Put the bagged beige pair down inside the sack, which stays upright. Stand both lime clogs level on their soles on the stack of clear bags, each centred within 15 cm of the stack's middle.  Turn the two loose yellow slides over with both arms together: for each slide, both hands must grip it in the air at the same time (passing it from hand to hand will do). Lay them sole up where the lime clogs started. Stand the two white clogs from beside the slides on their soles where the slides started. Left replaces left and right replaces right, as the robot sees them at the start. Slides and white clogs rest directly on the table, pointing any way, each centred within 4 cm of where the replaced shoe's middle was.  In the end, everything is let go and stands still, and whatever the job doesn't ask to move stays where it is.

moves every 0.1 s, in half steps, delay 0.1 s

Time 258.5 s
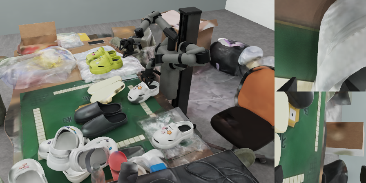C534 R471687640453532418471406480068e537659755 L514743623479597486558501419039e598665587

L505472504
L511446506
L518414504
L525402503
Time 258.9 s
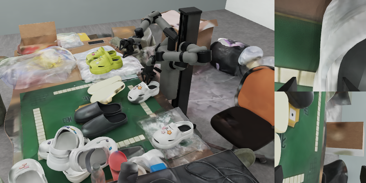C534 R471687640453532418471406480068e537659755 L515734625480597487558501419039e602665589

L524422475494500500511e555502535
L525452448492498499511e554512532
L524466441489496500507
L523474442491498501500
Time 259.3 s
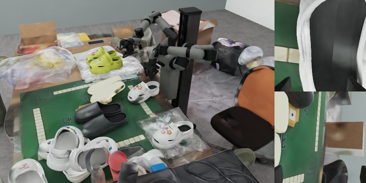C534 R471687640453532418471406480068e537659755 L520722618480596483558497419049e611666594

L525488432492498499500
L522492423494496500500
L523494425491498501500
L525498424492498499500
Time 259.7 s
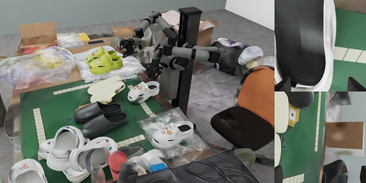C534 R471687640453532418471406480068e537659755 L524719605479595478558493419050e617670596

L527500427492496497500
L527500425492496497500
L529502427492498497500
L529504427493496495500
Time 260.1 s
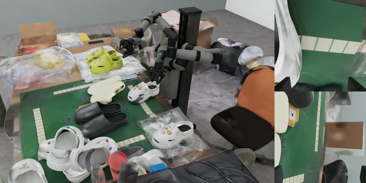C534 R471687640453532418471406480068e537659755 L529718591480594472559489420050e621673597

L530504428493496495500
L533504427493496495500
L532504429495496496500
L532506431496496494500
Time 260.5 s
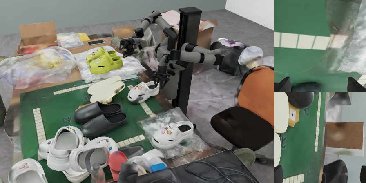C534 R471687640453532418471406480068e537659755 L535718576483593467560483422050e623675598

L531506432496496494500
L531504432496496494500
L533504433496496494500
L535506432496494494500
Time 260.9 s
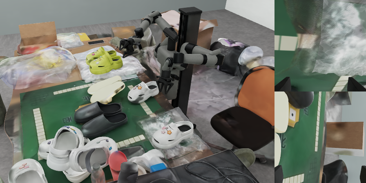C534 R471687640453532418471406480068e537659755 L541719563487592463561478424050e623674598

L535506434496494494500
L535506434496496494500
L535506434496496492500
L534506436496496492500
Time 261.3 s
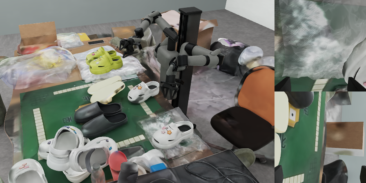C534 R471687640453532418471406480068e537659755 L548720549492591460563474427050e622674597

L530506441498496493500
L527506448498498493500
L522504457498498495500
L518504468498498495500
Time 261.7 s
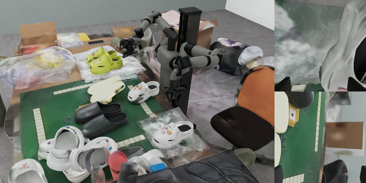C534 R471687640453532418471406480068e537659755 L553720538496591458564470429050e620672596

L515504476
L511504481
L511502483499500496500
L510502484
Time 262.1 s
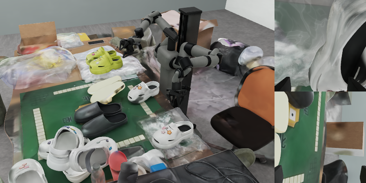C534 R471687640453532418471406480068e537659755 L555721534498590457564468430050e619672596

L509504486
L509504486
L509502486499498497500
L509502488
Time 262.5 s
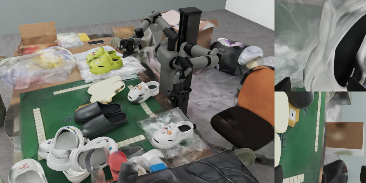C534 R471687640453532418471406480068e537659755 L556721532498590457564468431050e618671595

L505502493
L503502497
hold
hold
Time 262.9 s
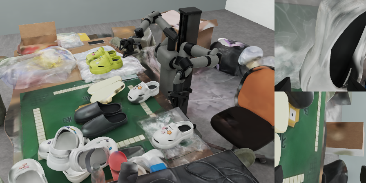C534 R471687640453532418471406480068e537659755 L557721531499590456564467431050e617671595

L496520475503498499500
L492538452
L492532463
L494538475
L495552466502498501500
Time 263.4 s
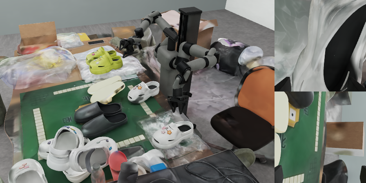C534 R471687640453532418471406480068e537659755 L555726524498590457565468431050e613670592

L503568463
L505570468
L503562474
L503556475
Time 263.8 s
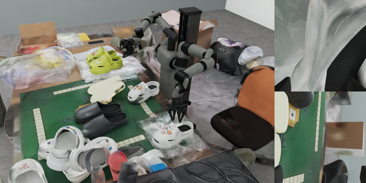C534 R471687640453532418471406480068e537659755 L555738517499590457566468432050e609669590

L501534485501500498460
L504516495501500498460
L503504499500500500464
L501504498500500500485
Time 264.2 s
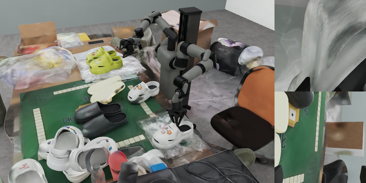C534 R471687640453532418471406480068e537659755 L555742516500591458565468431009e607669589

L503504499500500500492
L503504497500500500494
L503502497500500500494
L503502499500500500495
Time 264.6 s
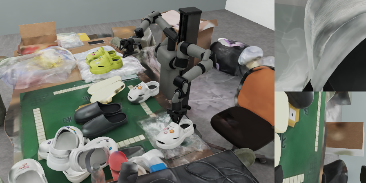C534 R471687640453532418471406480068e537659755 L555742516499591458565469431006e607669589

hold
L503476499
L502448501
L502416501
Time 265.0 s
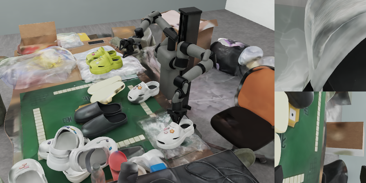C534 R471687640453532418471406480068e537659755 L557740516502591459565468431006e607669589

L491392497
L486406497
L489430502
L494462504
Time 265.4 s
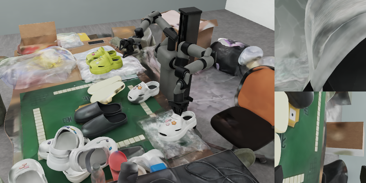C534 R471687640453532418471406480068e537659755 L557725515501591459565468431005e607668590

L493476502
L495488502
L495488502
L495488502
L495490502
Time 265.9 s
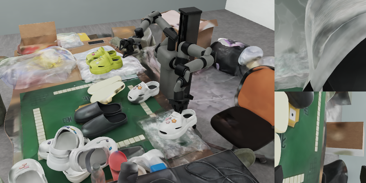C534 R471687640453532418471406480068e537659755 L556723515500591458565468431005e607667590

L496494501
hold
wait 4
L496506528501500503496
L490510556502502505496
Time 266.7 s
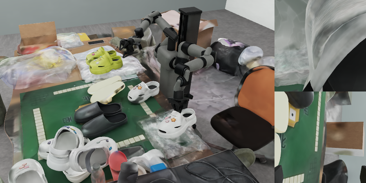C534 R471687640453532418471406480068e537659755 L555721516499590457566468432005e609668591

L488514574504504508496
L496516569504502506496
L498514565504502508496
L494516568504502506496
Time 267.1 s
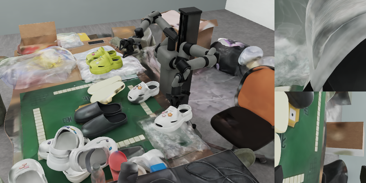C534 R471687640453532418471406480068e537659755 L552724531494592460565474428005e616671594

L494516570504502508496
L492516567504502506496
L492516567504502508496
L494516570504504506496
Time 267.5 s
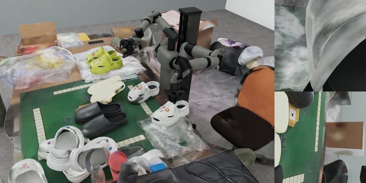C534 R471687640453532418471406480068e537659755 L551726545489592463563478426005e623675598

L494516570506504506496
L494516568506502506496
L496516571507504505496
L497516571507504505496
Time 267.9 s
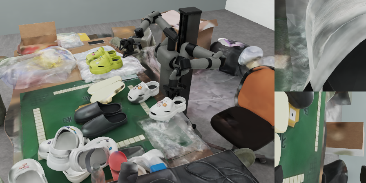C534 R471687640453532418471406480068e537659755 L549728559484593467560483422005e628680601

L497516571508506503496
L499516574509506503496
L499516572509506503496
L499516572510506502496
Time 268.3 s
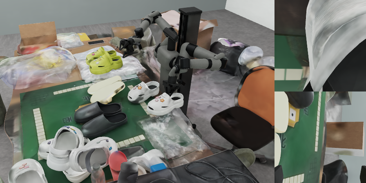C534 R471687640453532418471406480068e537659755 L548731574481594473555488418005e632684605

L499516572510506502496
L499516572510506502496
L501522566508506501496
L501526566508506501496
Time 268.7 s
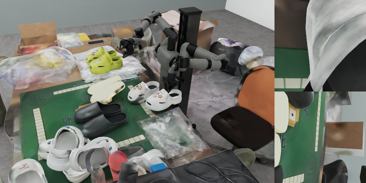C534 R471687640453532418471406480068e537659755 L548733587478595478550492414005e635687608

L501532549508502501496
L501530528
L500534513
L497534508502500501496
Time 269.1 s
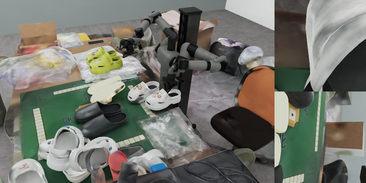C534 R471687640453532418471406480068e537659755 L548739594478596482549495413005e636691610

L497520508502500501536
L497506503502498501536
L499502504502498501528
L499502504502500501508e501510498
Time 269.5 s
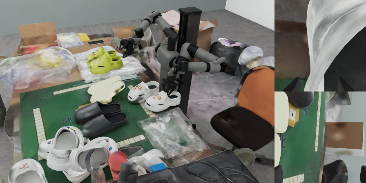C534 R471687640453532418471406480068e537659755 L548742594478596483548495413039e637693610

L499502504
L501504504
L501504503
L508476507
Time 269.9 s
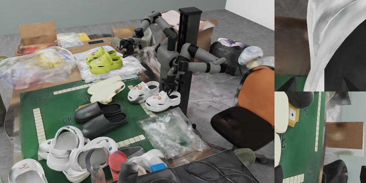C534 R471687640453532418471406480068e537659755 L548741594477596482548495413040e637693610

L514448514
L518420515
L524418522
L522430516
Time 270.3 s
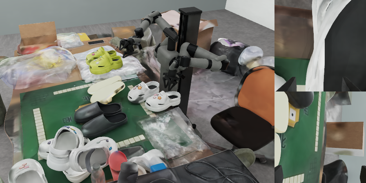C534 R471687640453532418471406480068e537659755 L550726597476595482549496413040e638689612

L519452513
L511480506
L504494501
L504504501
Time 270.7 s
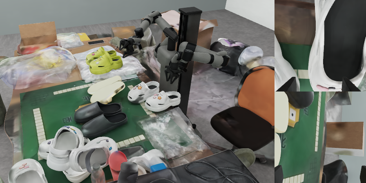C534 R471687640453532418471406480068e537659755 L552719598477596482549496413040e638685615

L504502501
L504502501
L502502501
hold
hold
